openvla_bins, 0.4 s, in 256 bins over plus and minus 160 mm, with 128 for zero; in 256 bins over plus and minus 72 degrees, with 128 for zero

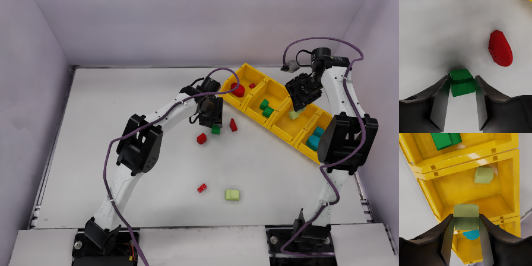R 358 -101 1007, -16 21 96, 82 -52 25, 31. L 63 -34 1083, 37 17 91, 93 -3 -37, 35. Camera 952, 1 -51 -86

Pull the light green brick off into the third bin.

128 128 128 128 128 128 0 128 128 128 128 128 128 0
